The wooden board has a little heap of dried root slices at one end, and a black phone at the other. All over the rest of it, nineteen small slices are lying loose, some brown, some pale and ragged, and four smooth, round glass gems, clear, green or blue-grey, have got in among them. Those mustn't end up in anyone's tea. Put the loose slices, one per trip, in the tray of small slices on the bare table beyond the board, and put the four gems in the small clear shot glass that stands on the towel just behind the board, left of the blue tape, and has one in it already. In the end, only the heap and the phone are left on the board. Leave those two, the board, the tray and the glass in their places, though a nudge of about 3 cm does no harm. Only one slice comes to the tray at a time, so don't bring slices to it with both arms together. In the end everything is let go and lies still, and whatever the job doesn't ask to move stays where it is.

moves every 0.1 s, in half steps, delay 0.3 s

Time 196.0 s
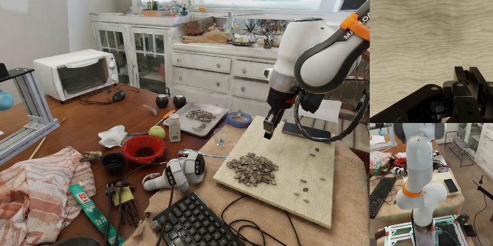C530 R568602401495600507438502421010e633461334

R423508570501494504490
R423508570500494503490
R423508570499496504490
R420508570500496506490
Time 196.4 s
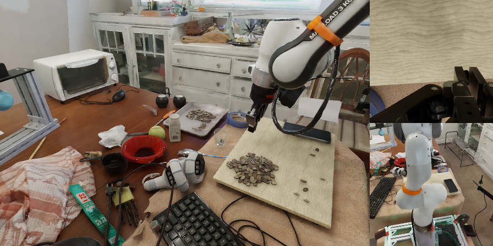C530 R557602412493599509438503421010e624465338

R417508570500496506490
R417508570500496506490
R416508568500496506490
R416508568500494506490
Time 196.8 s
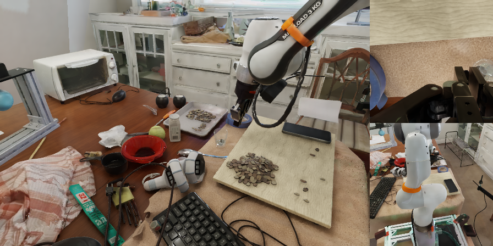C530 R547602422492599511438504422010e616470343

R416508568500494506490
R414512567500494506490
R414514567500496506490
R414524567500496506490
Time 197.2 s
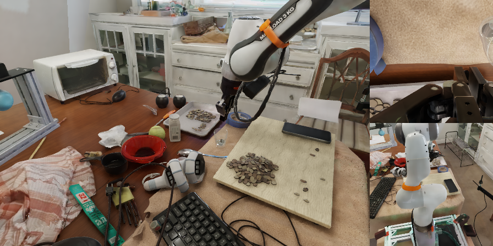C530 R536602431490599513438504422010e609477348

R416534565500496506490
R423550561500496506490
R430560554500496506490
R446554542500496506490
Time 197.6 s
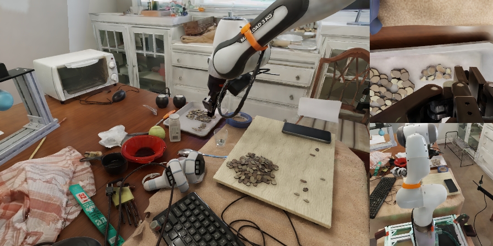C530 R525603440488598515438504421010e603485353

R456552532
R464544524
R469538519
R473532515
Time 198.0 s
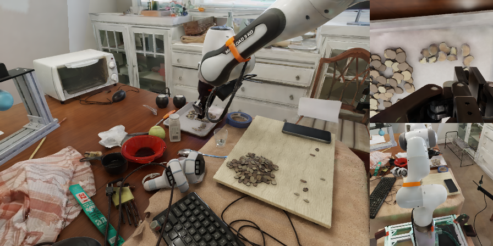C530 R517611447487598516439505421010e598496358

R477526511
R480522508
R484516504
R486516503
